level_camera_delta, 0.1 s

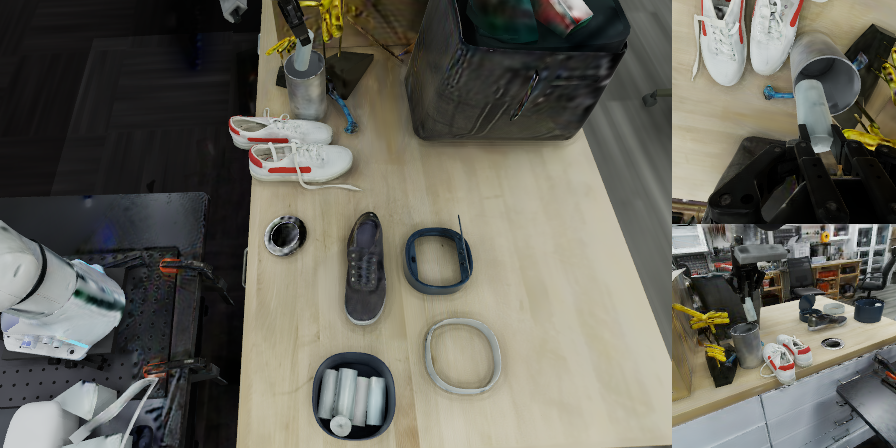R -73 593 729, 25 96 8, -29 0 96, 25. Camera 845, -1 89 46, 100 1 0

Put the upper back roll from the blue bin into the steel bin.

R507504534500505494475
